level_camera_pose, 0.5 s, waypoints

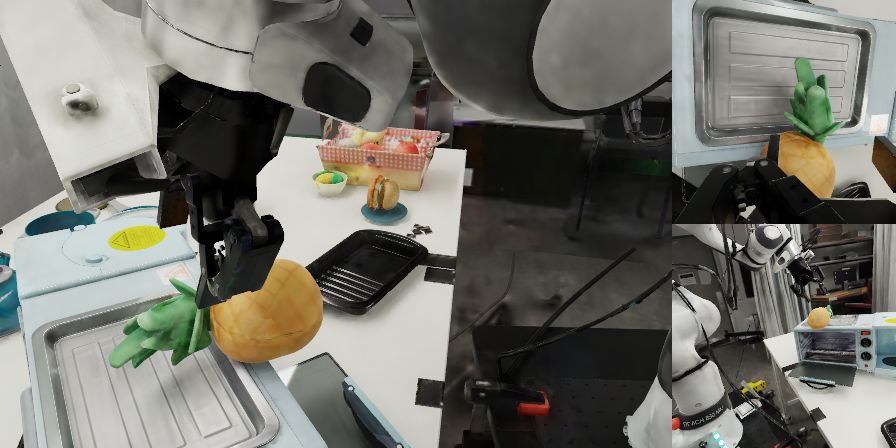R -102 198 343, -31 90 30, -50 -42 76, 70. Camera 520, 0 45 89, 100 0 0
R474550336469590530450458576070

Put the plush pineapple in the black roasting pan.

R468568342469590530451458576070
